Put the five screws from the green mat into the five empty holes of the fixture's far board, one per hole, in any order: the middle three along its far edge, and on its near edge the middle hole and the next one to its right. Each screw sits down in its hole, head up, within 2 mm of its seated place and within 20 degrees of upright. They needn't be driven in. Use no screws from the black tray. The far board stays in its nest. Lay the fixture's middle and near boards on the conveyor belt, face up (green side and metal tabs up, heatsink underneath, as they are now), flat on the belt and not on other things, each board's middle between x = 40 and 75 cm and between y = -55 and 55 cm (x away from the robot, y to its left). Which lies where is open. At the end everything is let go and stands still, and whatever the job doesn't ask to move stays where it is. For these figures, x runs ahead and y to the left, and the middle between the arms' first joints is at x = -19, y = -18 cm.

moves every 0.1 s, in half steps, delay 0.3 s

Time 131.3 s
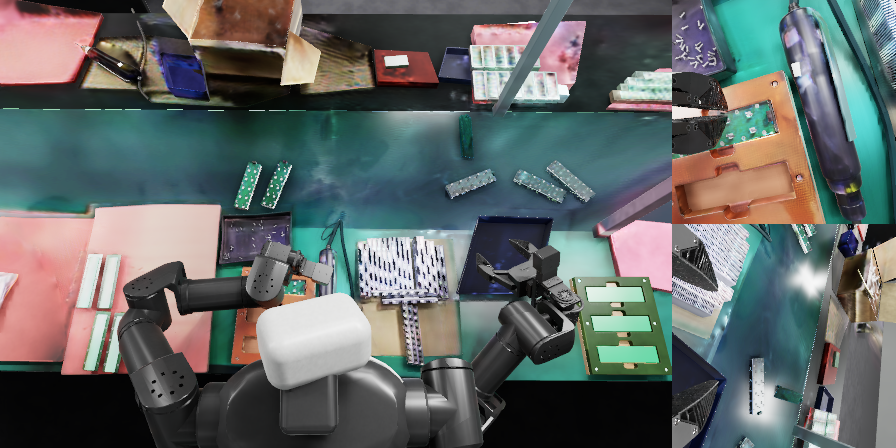C570 R597777336468556576592501538093e563772234 L461818322495600502469500405003e395742287

L504502502
L506500502
L504498500
L504498500
L506498500
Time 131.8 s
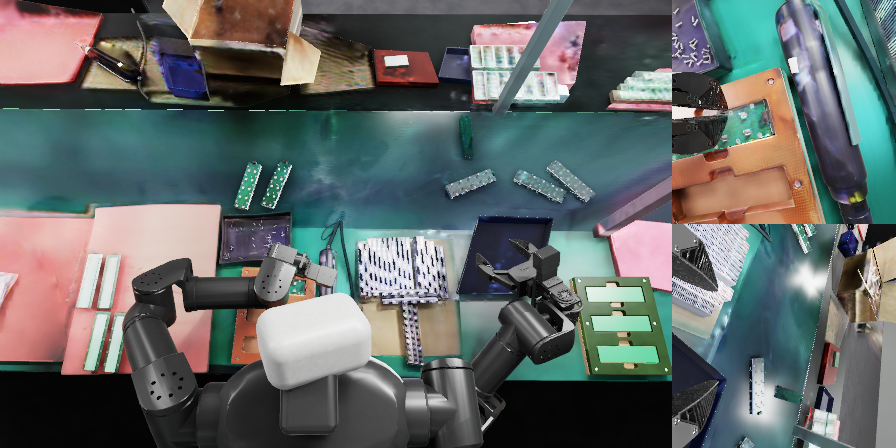C570 R597777336468556576592501538093e563772234 L462821322492600502468500405003e398741289

L506498500
L504498500
L504498500
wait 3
L504504500
L504508500
L500512500
L498512500
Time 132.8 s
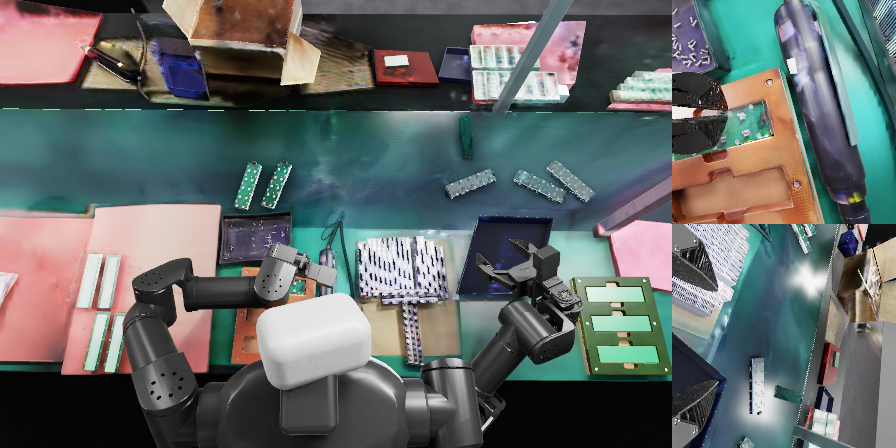C570 R597777336468556576592501538093e563772234 L462821322493600502468500405003e398741289

L498510498
L500508498
L498506498
L498504500
hold
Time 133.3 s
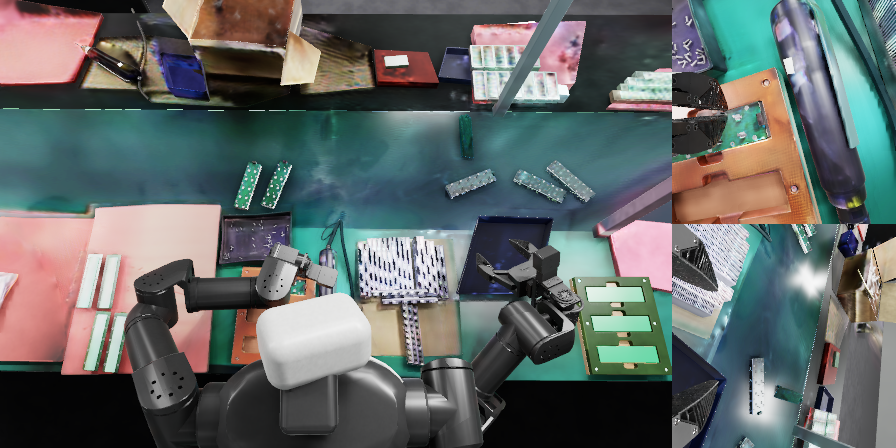C570 R597777336468556576592501538093e563772234 L463823323493600503468500405003e399742289

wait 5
L498502498
hold
L498502498
L498502500
L498504500
L498504500
hold
L498502500
L498504500
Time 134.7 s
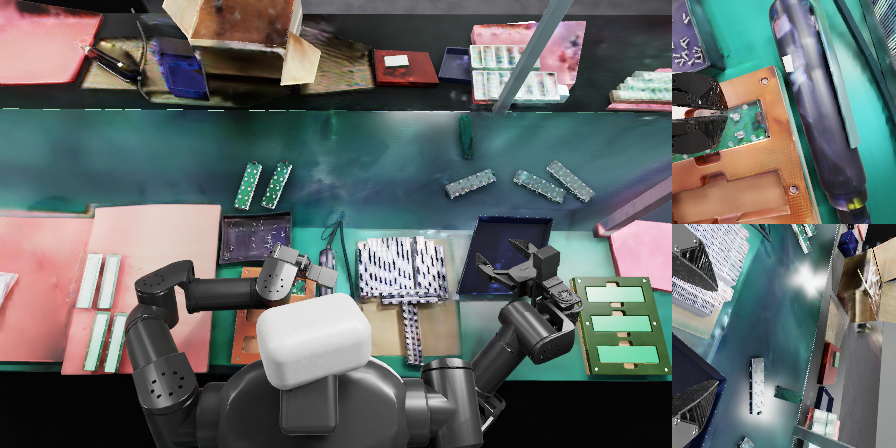C570 R597777336468556576592501538093e563772234 L463824322493600502468500405003e399743288

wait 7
L500502500
hold
hold
L502502500
L502502500500500500514
L502502500500500500505
hold
hold
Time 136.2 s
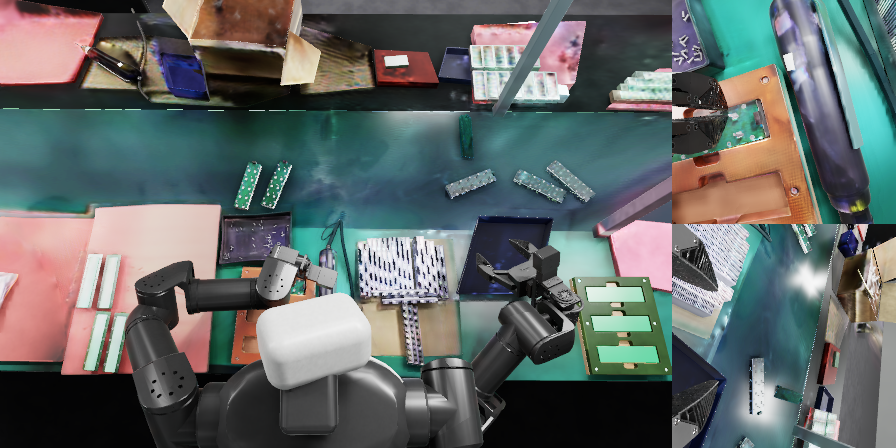C570 R597777336468556576592501538093e563772234 L462825322493600502468500405004e399743288

hold
hold
hold
hold
L500494500
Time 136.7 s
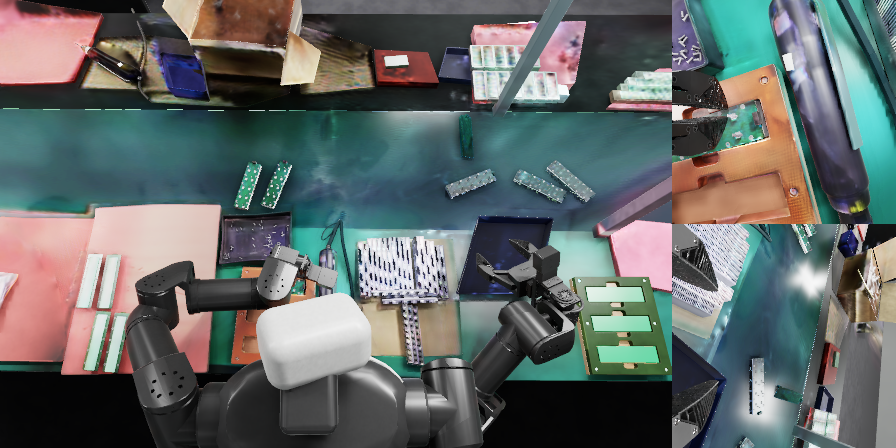C570 R597777336468556576592501538093e563772234 L462825322493600502468500405006e399743288

L500490500
L500472502
L498456502
L498456506
L500464504
L498480504
L498492504e496486508
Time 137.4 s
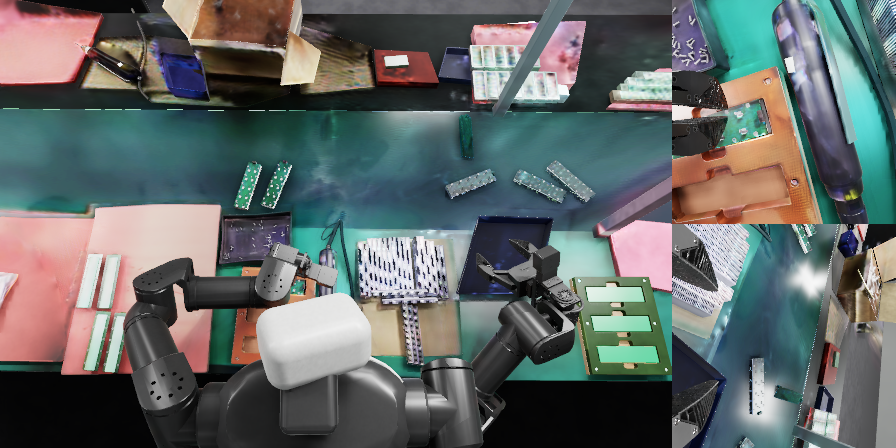C570 R597777336468556576592501538093e563772234 L462820322493600502468499405006e399741289

L498498502e496488506
L498496502
hold
hold
hold
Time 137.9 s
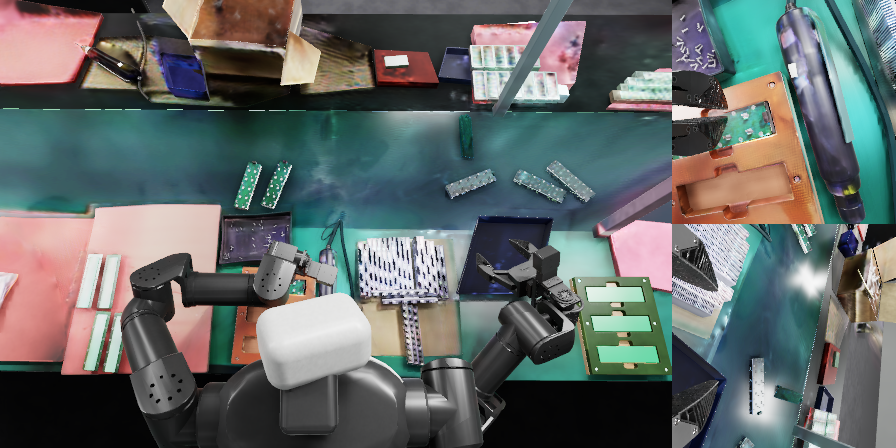C570 R597777336468556576592501538093e563772234 L462817322493600502468500405006e398738291

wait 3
L488500499500498500512
L474500497500496500512
L451500489500490500509
L431502484500486500500
L407502481500484500500
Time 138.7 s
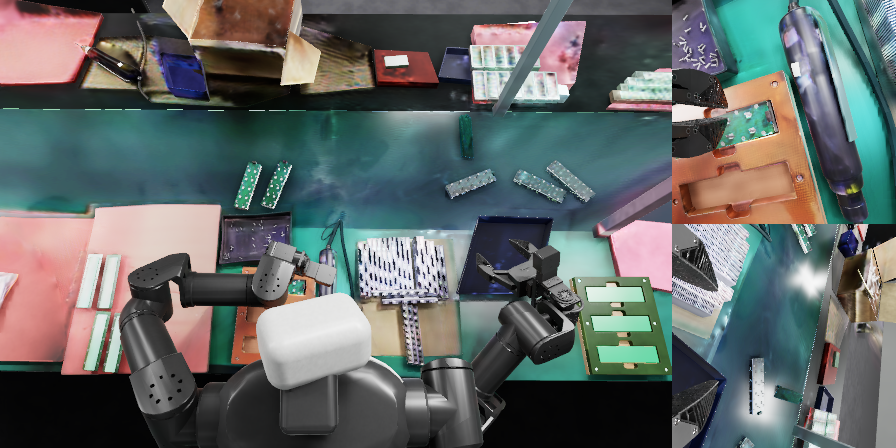C570 R597777336468556576592501538093e563772234 L461816322493600503469500405011e396737290

L393502478498482500500
L387506474498480500500
L385510476500478500500
L387514474500480502500
L389516476500480502500
